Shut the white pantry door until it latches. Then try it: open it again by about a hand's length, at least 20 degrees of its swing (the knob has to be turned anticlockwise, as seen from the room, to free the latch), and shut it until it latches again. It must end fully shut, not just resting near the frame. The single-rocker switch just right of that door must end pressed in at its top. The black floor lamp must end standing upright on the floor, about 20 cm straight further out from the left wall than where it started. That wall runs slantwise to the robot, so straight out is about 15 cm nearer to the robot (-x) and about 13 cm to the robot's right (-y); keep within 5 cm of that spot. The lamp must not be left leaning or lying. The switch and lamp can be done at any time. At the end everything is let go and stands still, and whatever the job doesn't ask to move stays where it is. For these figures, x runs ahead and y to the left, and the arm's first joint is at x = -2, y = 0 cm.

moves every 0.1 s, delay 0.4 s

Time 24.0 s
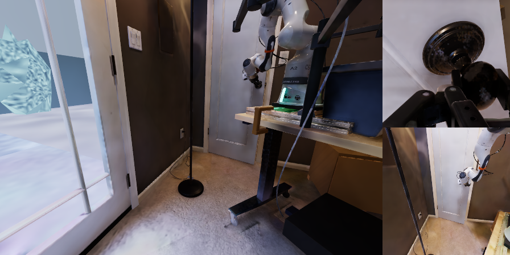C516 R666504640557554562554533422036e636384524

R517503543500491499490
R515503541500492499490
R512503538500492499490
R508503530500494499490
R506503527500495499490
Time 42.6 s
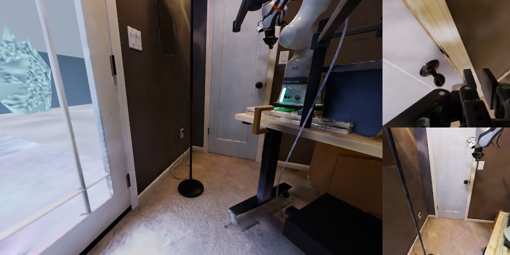C516 R677424620544574551550527418014e652361469

R464501464496504511500
R463502463495505512500
R458501461495506514500
R466502466496505512500
R465501465496505512508
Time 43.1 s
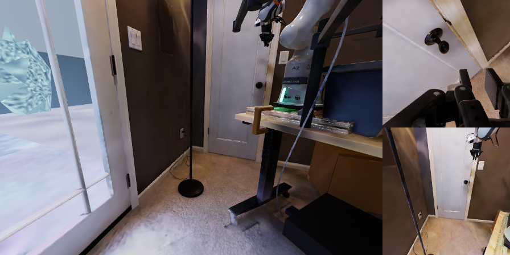C516 R662420612534581548544531416022e653361462

R464502464495505512508
R459501462495506514506
R466502466495505511500
R466502465495505511500
R465502464495505512500
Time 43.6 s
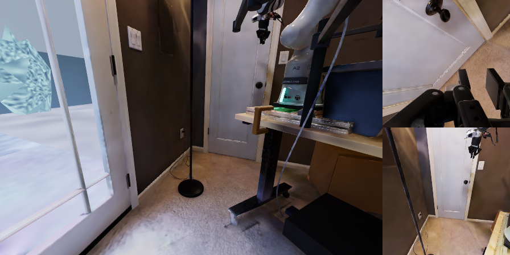C516 R649417605523586545536535414027e655362457

R460501462495506513500
R468502466495505511500
R467502465495505511507
R466502464494505512507
R462502461494506513506
